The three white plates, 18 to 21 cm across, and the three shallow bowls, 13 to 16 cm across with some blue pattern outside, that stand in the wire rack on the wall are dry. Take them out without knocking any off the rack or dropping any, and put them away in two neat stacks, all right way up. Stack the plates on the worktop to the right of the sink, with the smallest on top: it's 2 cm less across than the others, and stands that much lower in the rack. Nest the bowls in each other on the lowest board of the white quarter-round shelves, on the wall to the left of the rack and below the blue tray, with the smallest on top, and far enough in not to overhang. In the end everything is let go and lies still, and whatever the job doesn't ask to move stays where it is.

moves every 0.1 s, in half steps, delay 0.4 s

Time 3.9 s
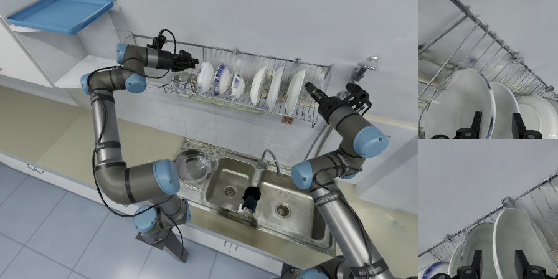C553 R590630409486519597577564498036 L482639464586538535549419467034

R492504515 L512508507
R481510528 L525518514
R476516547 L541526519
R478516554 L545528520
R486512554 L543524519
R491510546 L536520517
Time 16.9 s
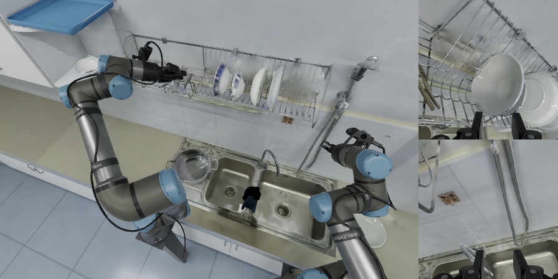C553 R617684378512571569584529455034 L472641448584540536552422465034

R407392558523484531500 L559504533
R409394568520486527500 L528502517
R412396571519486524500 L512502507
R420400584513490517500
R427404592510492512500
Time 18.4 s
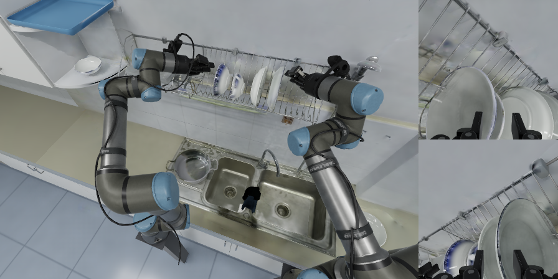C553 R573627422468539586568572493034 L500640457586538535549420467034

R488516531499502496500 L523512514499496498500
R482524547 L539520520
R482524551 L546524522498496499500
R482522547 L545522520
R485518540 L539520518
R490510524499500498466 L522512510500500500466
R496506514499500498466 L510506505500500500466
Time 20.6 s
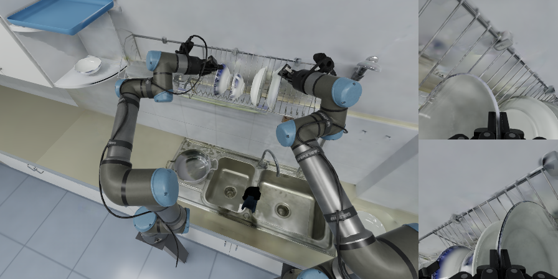C553 R568632433470541586570571491006 L511643462585537537549419469006

R463464409 L461466403
R455474382 L450480379
R452490358 L436492365
R458494356 L429492371
R494514356 L417498401503500503495
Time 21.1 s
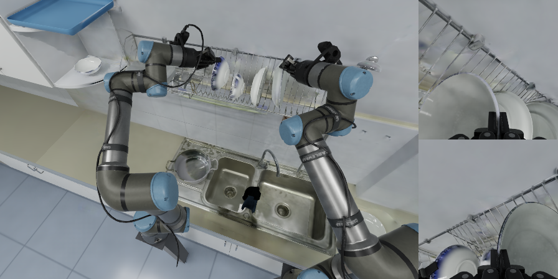C553 R565619426470541586570570491005 L507630453585537537549419469006

R524530360 L411502430504500507495
R564554377497502497496 L394510458512502521495
R578562390494502493496 L384512465518502532495
R597576409487506483496 L363522481525504551495
R601584419483508476496 L352528493527504559495
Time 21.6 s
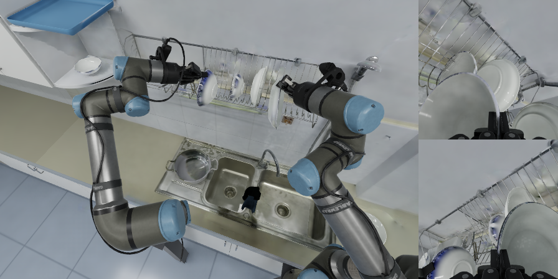C553 R558619395470541586570570491005 L492628426585538537550419468006

R604594434478512469496 L346536509532506566495
R604600443475514465496 L349540517531506564495
R601606454473514464496 L350544529531506564495
R600608458472514462496 L352546535530506562495
R600612463473512464496 L354546542527506559495
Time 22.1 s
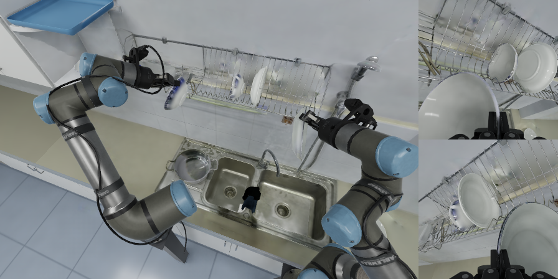C553 R577635373479551583577561483005 L463633421570558542572446455006

R600614465472514462496 L357546546526504555495
R597616470473514464496 L359544551525504549495
R596618472473512464496 L360544555524504547495
R595620475475512465496 L362540561521504544495
R595620475476512467496 L363540565518502541495
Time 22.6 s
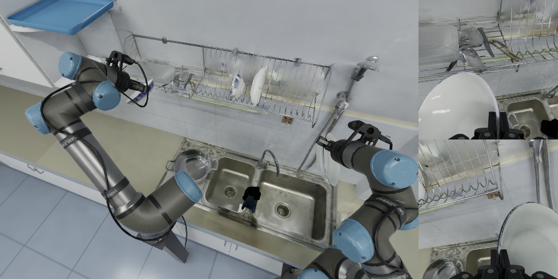C553 R599660362505570571588531464005 L429643429539573555583497444006

R593618475478512469496 L364536569516502535495
R593620475477512469496 L364536571515502531495
R591620478479510471496 L368532576514502525495
R591620478479510471496 L369530580511502522495
R591622478480510473496 L370524584507502517495
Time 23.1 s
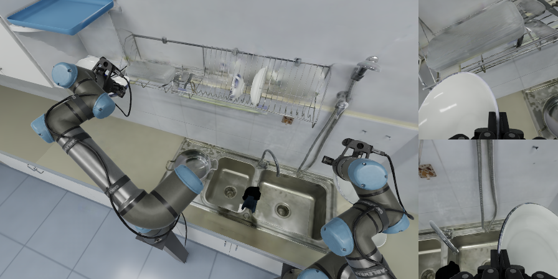C553 R621687357532578554588497452005 L397652442515573567575536445006

R589622478480510473496 L373522585505502511495
R588622479480510475496 L377514592504500505495
R588622479483508476496 L380514597
R588622479483508478496 L384512604
R588624479484508480496 L389514607
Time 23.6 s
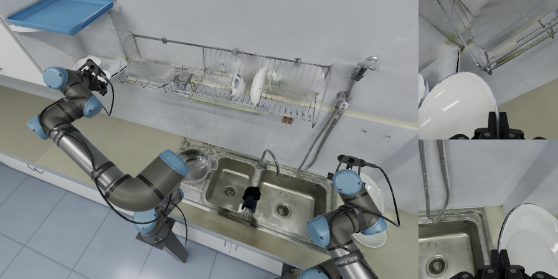C553 R642715351554576537579469448005 L368659460504568573566553447006

R586624479486508481496 L397512613
R583626478487506483496 L403512618
R581626479489504484496 L419512617
R581626479490504486496 L431512614
R577628478493504490496 L457510588
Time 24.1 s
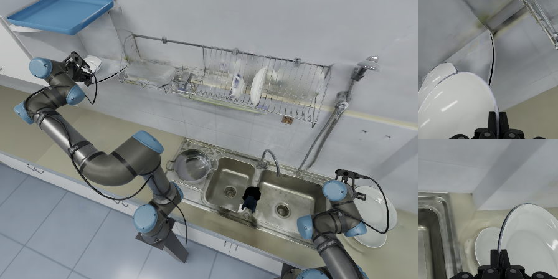C553 R661743347569569522569449448005 L341663483503567574566555448006

R575628478493504492496 L471506567
R569630480494502495496 L488504531
R568630482 L494500514
R560636485
R555640488
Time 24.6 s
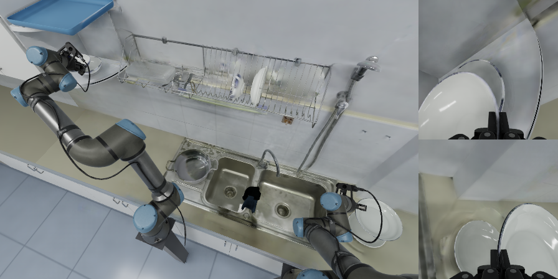C553 R679772342576563515561438450005 L325666507503567574566555448006

R544636494
R536626496
R520594498
R513570500
R504530501
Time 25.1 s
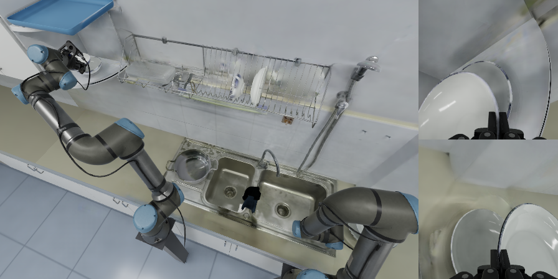C553 R693803339577562513559436451005 L324666510503567574566555448006

R504514501
hold
hold
hold
hold
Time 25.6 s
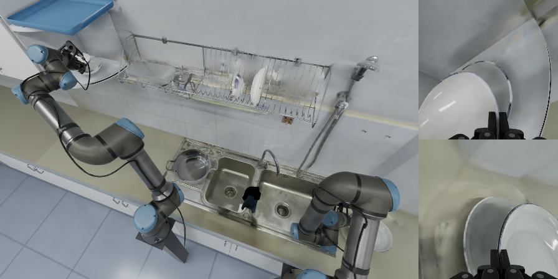C553 R697820339577562513559436451005 L324666510503567574566555448006

R511508516502502501496 L506504515
R523516529504502501496 L513510532
R533532542509508502496 L521522550499498498495
R535542542509510504496 L522530556
R532552539509510504496 L521538550499498496495
R525556530505506503496 L517542543
R513548517 L510538526
R507538508 L506536515
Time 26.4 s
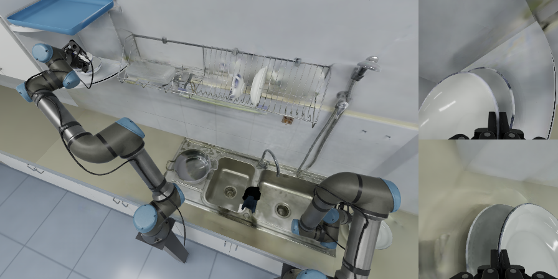C553 R702824344577562513558438447005 L326668516502567574566554448006

R500518500500500500514 L501520504500498500514
R500506500500500500509 L502508499500498500511
R495486504500500500515 L501486489500500500519
R490478509500500500505 L501480481498502501509
R484462517500500500511 L497470470500500500511
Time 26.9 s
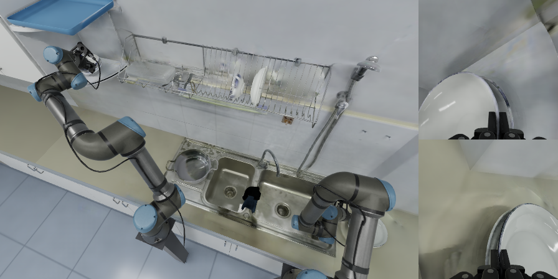C553 R706834349577563512557441443005 L329676523503567574567553449006

R482454518500500500506 L496462464
R464442511500500500515 L504472436500500500510
R446436501500500500509 L512484413498500501506
R458456498500500500509 L512494432498500501506
R482480501 L506496469
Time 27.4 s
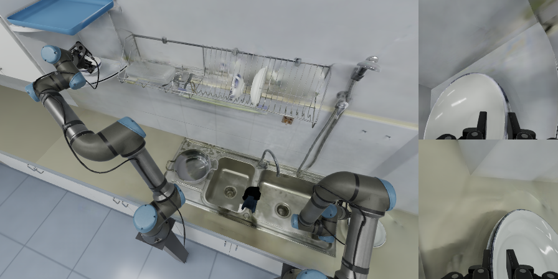C553 R704830351577563512557441443022 L328672519502567574567554449026

R500502500 L500502500
L500504500
hold
hold
hold
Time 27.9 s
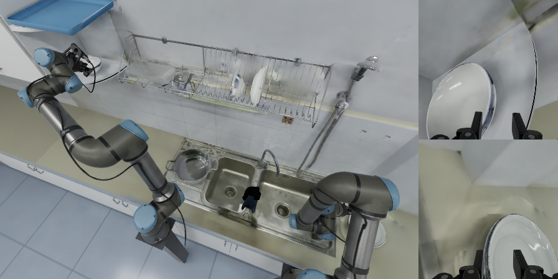C553 R697820352577563512557441443034 L330668507502567574567554449034

hold
R496476501 L508502479
R492454500 L517498458
R478408504 L545492425
R468386505 L565484408
R453362510 L593482396498500494500
R445360512 L602480400497500490500
R435358515503498503500 L616480406493500481500
R432362516506498507500 L621480413489498478500
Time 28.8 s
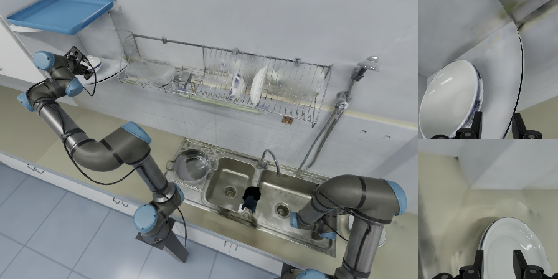C553 R695811352577563512557441443034 L334668499502568573568553449034

R426366517509496510500 L627478420485498471500
R422370518510496514500 L632480424484498467500
R417370522513492517500 L636480429483498463500
R415372523514492521500 L639478433483498461500
R412374528517492522500 L640478438480498460500
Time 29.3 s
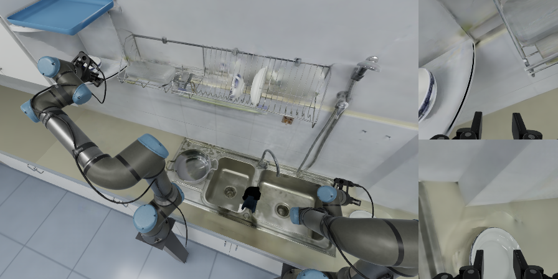C553 R681780355575565514559443442034 L359664477510571570573542447034

R410376528517492524500 L641476440479498458500
R406380529520490525500 L642476444479498458500
R406380529520490527500 L643478446479498458500
R405382532521490529500 L644478452479498456500
R403382532521490529500 L645478454479496456500
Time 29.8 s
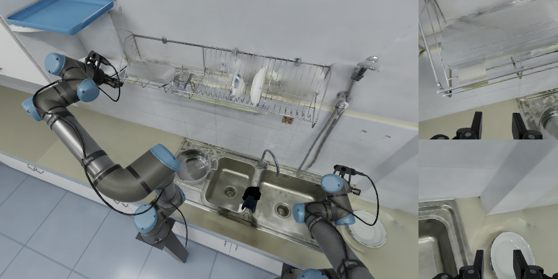C553 R663751360564573525569459441034 L389660461531574559582510444034

R401386533522488531500 L646478458479496456500
R400386535523488531500 L648480459479498456500
R399386538524488533500 L650482465479498456500
R399388540524488533500 L649482469479498458500
R398388542523488535500 L650482473480498460500
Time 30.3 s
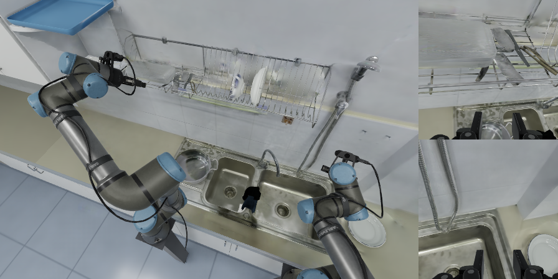C553 R641724367544580541580485442034 L422655450555569548581472448034

R398390544525488535500 L650482477481498462500
R397390547524488533500 L651484481481498464500
R399392548524488533500 L652484485484498467500
R399392552522488533500 L650486494485500471500
R399394554522488533500 L648486501488500474500
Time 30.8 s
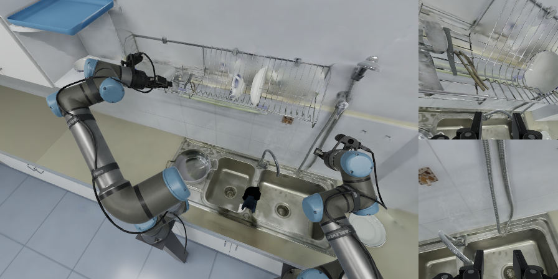C553 R618699376518579559585517450034 L455651443574554539567440457034

R398396559523488531500 L645490510491500482500
R401396560523488531500 L642494517494498487500
R402398566521488529500 L632498531496500495500
R404398570519490528500 L621500538
R408402577517492524500 L588500537
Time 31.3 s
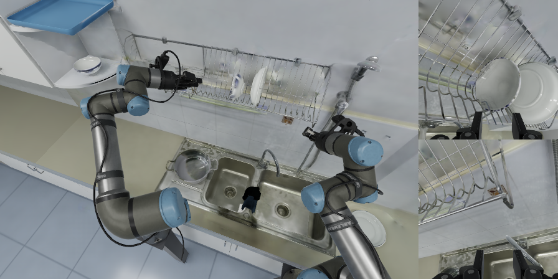C553 R595675388493568573581547464034 L489647442585539535551421465034

R409404583514492521500 L562500528
R419410592511494516500 L525500516
R423412599507496510500 L512500505
R441426605504498505500
R453438605
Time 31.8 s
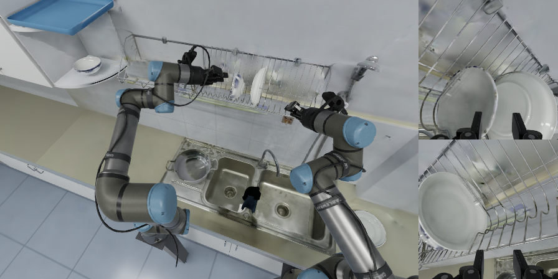C553 R573652404474552581570568479034 L515647449587537534548418467034

R475462584
R485474565
R496490530
R498494513
hold
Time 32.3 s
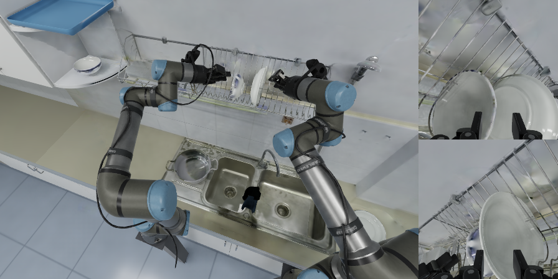C553 R559635426468547582566573484034 L517647450587537534548418467034

hold
R491508513 L513506509500498500500
R485514527502500501500 L527512515
R477524544 L542520521500496500500
R477526548 L546522522
R478528546 L542520521
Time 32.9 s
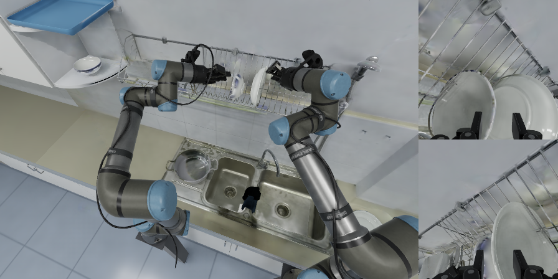C553 R558633433468547582567573484034 L518647450587537534548418467034

R484520538 L534518517
R490512524500500500466 L520510511498500501466
R495506512500500500466 L512506505498500501466
R497502505501500502466 L505502503500500500466
R499502504500500500482 L503502503500500500483
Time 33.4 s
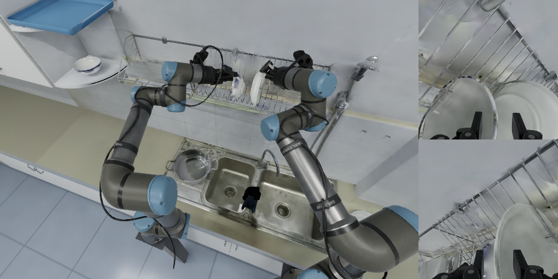C553 R553638442468546583566573485034 L526651454586537536548419468034

R499504504498500501495 L501502504500500500495
R501504502498500501495 L501504504500500500495
R501504502500500500495 L501504502500500500495
R501504502 L501504502
R501504502 L501504502
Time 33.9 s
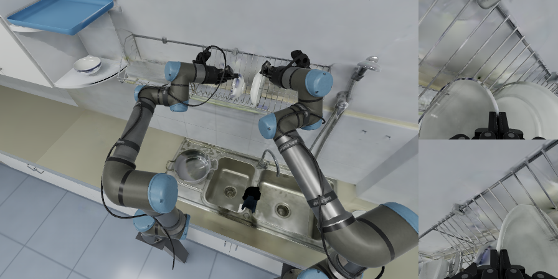C553 R552638444468546583566574485005 L528652455586537536548418468005

R501506502 L501504502
R501506502 L501504502
R501504502 L501504502
R501504502 L501504502
R500504500 L501504502
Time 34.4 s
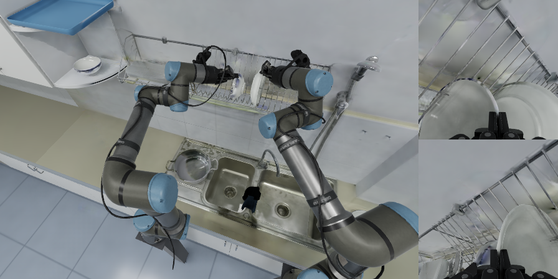C553 R552638444468546583566574485005 L528651455586536536548419468005

R501504502 L501504502
R501504502 L501504502
R501504502 L501504502
R496484495 L499484496
R495462489 L495464491
R491436484 L494440485
R493426481 L491430482
R484434461 L486436467
R477446442 L479444450
R461466403 L465466414
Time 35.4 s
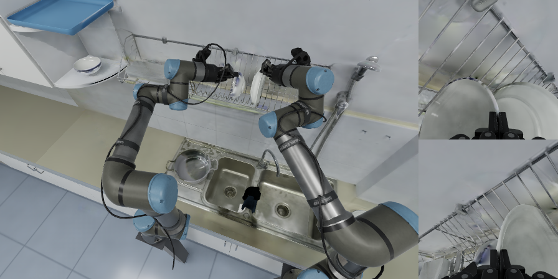C553 R552635443468546583566573485005 L528648454586537536548418468005

R454476378 L454480391
R452492356 L442492371
R460494353 L437492370
R498516357 L414498396501500504496
R533532361 L394502420502500508496
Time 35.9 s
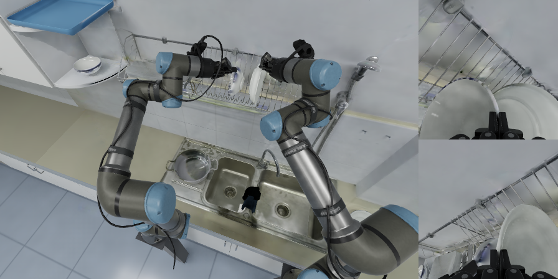C553 R546623430468546583566573484005 L524636442586537536548418468005

R573554379497502497495 L381504457509502518496
R587560389493504492495 L385506471514502525496
R601572410487506483495 L378508490519504536496
R606578419485506475495 L370514496519504543496
R610588433480508468495 L357518510523506552496
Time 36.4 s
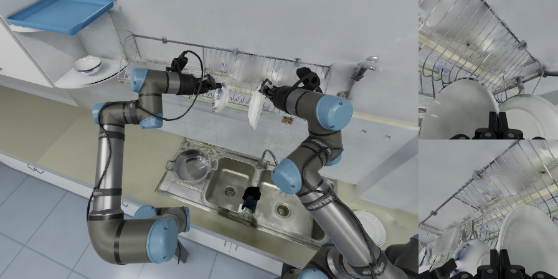C553 R545627398468547582567573484005 L505635418585539536551420467005

R611592437478510467495 L353522518524506553496
R609598445475512465495 L351526526526506555496
R610600449475512465495 L353528530524506553496
R610604456477510463495 L355530538524506553496
R609604460477510463495 L354530542523506552496
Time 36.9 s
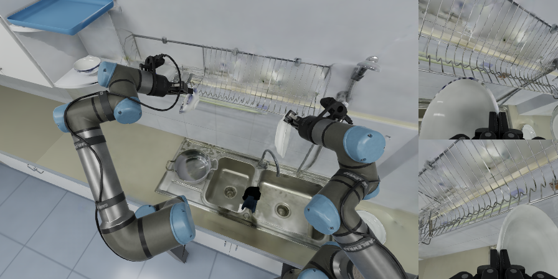C553 R567645379481561577577558473005 L476638416570558540571446455005

R608606462477510463495 L358530548523506550496
R608608462475512465495 L358532549522504546496
R606608465476510467495 L361530553521504544496
R605610467478510467495 L360530555518504541496
R605610467478510467495 L363528559517504539496
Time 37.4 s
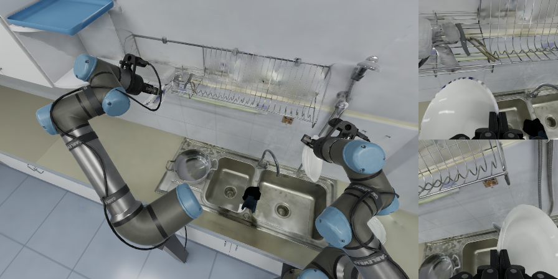C553 R592669368508576564586527457005 L443645424544574551582489444005

R605612467480510468495 L362530563514504535496
R604612470479510471495 L365528566516504533496
R602612470481508470495 L366526568513504530496
R602612470481508472495 L369524571512502526496
R602614470481508472495 L367524574509502522496
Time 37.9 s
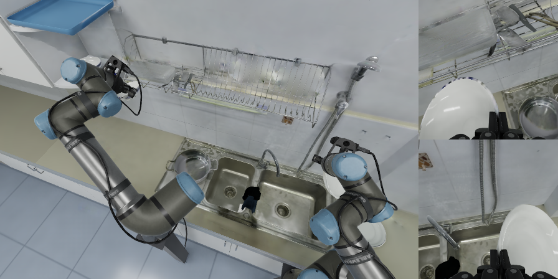C553 R616694360534581548585495448005 L411651436521576561578525443005

R602614470482508474495 L370520577507502519496
R600614473483508476495 L371518579506502515496
R600616471485506477495 L375512584505500509496
R598616472486506479495 L377512586
R596616472488506479495 L381510591
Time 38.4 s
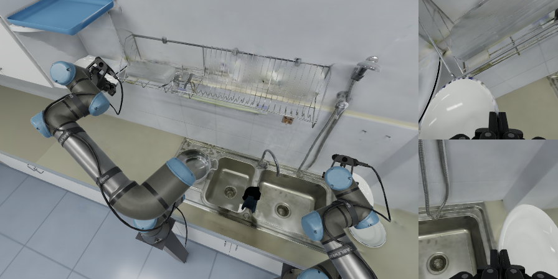C553 R640720353554577533578468445005 L381657453506573568569547444005

R596616472488506481495 L383510592
R594618473489504484495 L387510599
R594620473490504486495 L392510602
R590622474493504490495 L399512611
R588624474493502492495 L406512615
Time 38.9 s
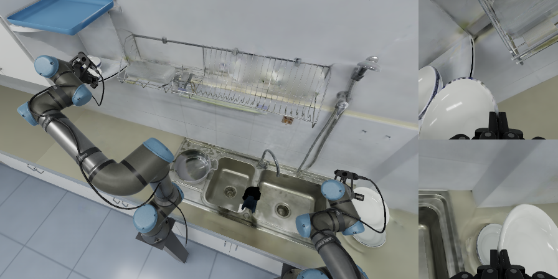C553 R662747347569570521568449446005 L354660472502571570566551445005

R583626476 L420514613
R577628478 L433512607
R569634480 L456512584
R565638481 L470508563
R553634489 L488506531
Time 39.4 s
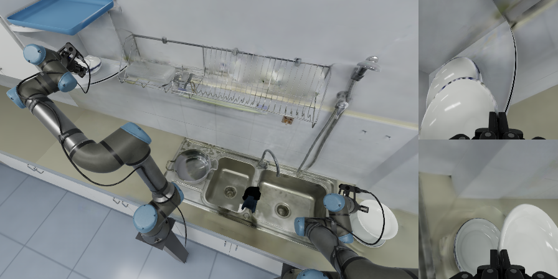C553 R683774341575564515561440448005 L331662496502571570566552445005

R542626494 L496502514
R525596501
R515572502
R507532502
R502514499
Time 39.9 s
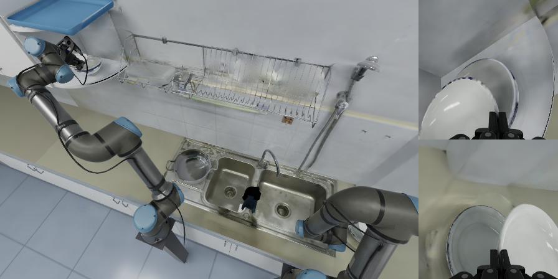C553 R697804338575564514561440449005 L322663511502571570566552445005

hold
hold
hold
hold
R510510514 L507508517
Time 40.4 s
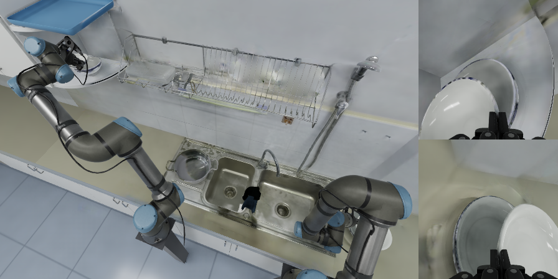C553 R700816337575564514561440449005 L322663511502571570566552445005

R518520526 L511512532
R525538536499500504495 L519522551
R525546535498498507495 L518524555
R523554529497498505495 L519534551
R517554522 L514536542
R510544512 L509536522
R506534505 L503532512
R502514499500500500514 L499514502498500501514
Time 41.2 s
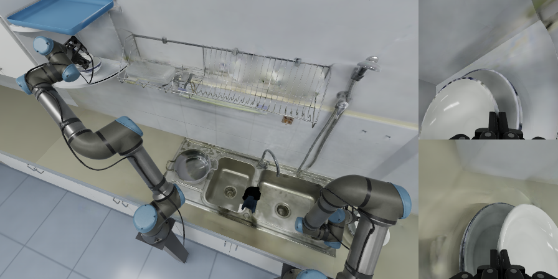C553 R704823344574566514563441449005 L326668520503572570566551445005

R502504499500500500511 L498496501500500500512
R497482505500500500519 L498478492500500500520
R492474509500500500509 L495478483500500500509
R485460515500500500510 L492464471500498500510
R482456516 L494454464
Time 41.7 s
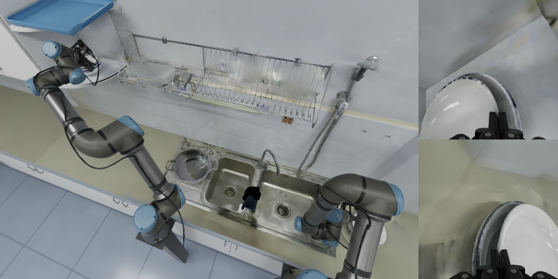C553 R706831346573566514563441450010 L327675524502572569566551445009

R464442511500500500510 L502462437500500500510
R447436503501500502507 L514474411501500502507
R438436495501500502507 L518490397501500502507
R441444492 L516492404
R454458492 L510496426
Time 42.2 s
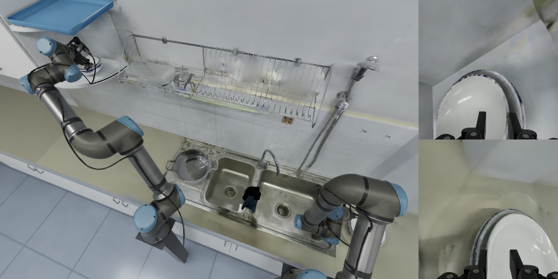C553 R703823348574566514563441450027 L326669519502572569567551445027

R465468494 L506496442
R482484497 L502496470
R493492498 L500496485
L500496500
hold
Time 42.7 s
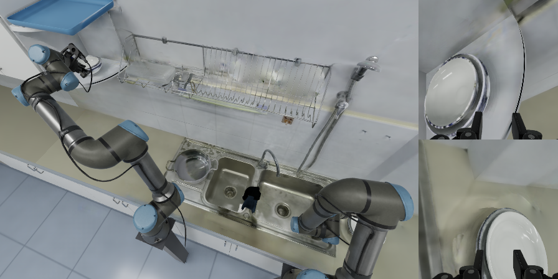C553 R691811347573567514564441450034 L330667500502572569566551445034

hold
hold
hold
hold
hold
